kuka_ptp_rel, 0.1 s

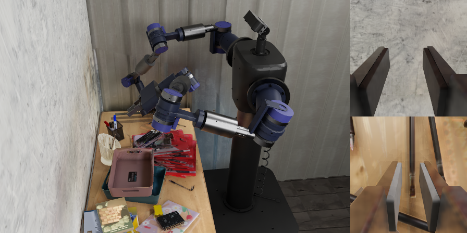R joints -1 92 54 69 -114 -71 -1, 408 -360 23, -37 31 -87, 65 76 -1, 14. L joints -20 79 15 -108 -57 93 64, 551 65 389, 79 2 -61, -2 100 0, 28. Camera 492 1497 1333, -9 -82 -56, -99 10 0

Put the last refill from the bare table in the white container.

R: PTP_REL {A1 -0.14, A2 -0.01, A3 0.01, A4 -0.21, A5 0.04, A6 0.01, A7 0.09}
R: GRIP(12.3)
L: GRIP(27.0)
